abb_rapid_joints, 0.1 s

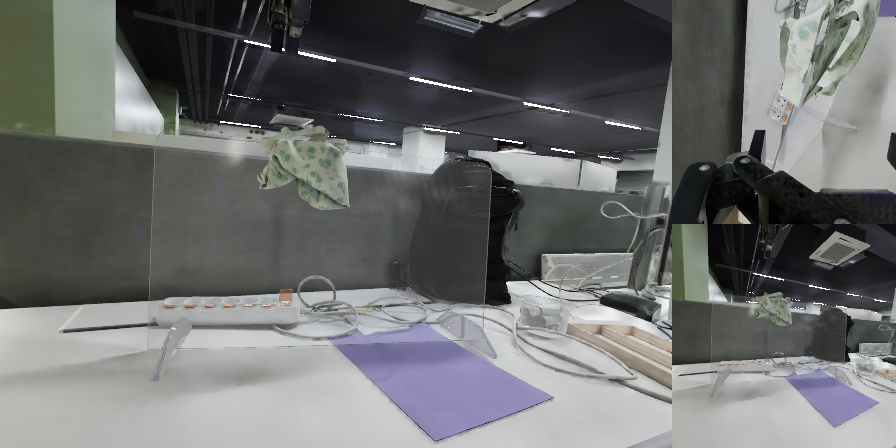R joints 11 1 7 -96 -8 115 -74, 628 177 542, 34 -2 -94, -94 -7 -34, 89. Camera 37 311 311, 91 -40 -9, -39 -92 7
MoveAbsJ [11.4,0.8,6.8,-95.5,-7.9,115.5,-73.9], vmax, fine, tool0;
g_MoveTo 88.6;

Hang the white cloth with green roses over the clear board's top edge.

Stop;
